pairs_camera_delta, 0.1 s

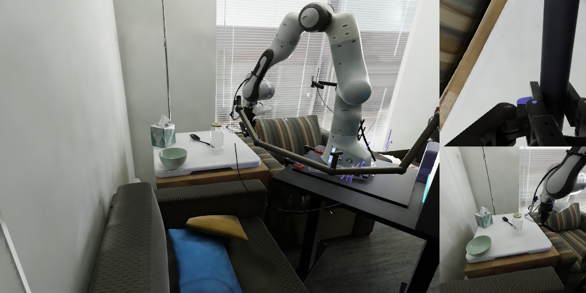R 158 -68 1433, -6 92 38, -71 23 -66, 23. Camera 584, 1 -93 -36

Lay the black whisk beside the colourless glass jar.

position x=-10 y=+37 z=+26 rotation rx=+0.3 ry=+0.0 rz=-0.3 grip=-23
